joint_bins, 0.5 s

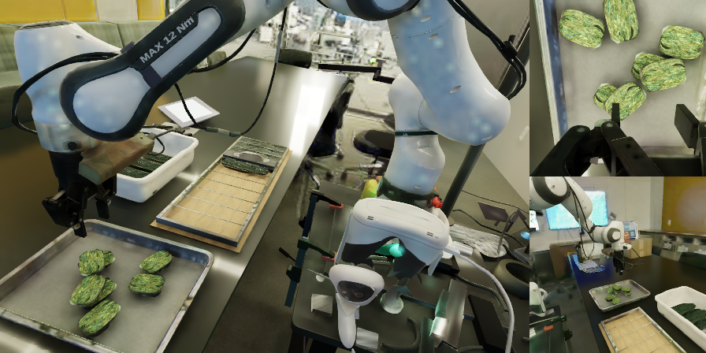R joints 42 40 -7 -91 6 130 26, 561 412 183, 0 -1 -100, -12 99 -1, 55. Camera 123 716 586, 28 -82 -50, -92 -38 12

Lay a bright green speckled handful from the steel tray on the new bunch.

118 125 137 105 121 147 67 187
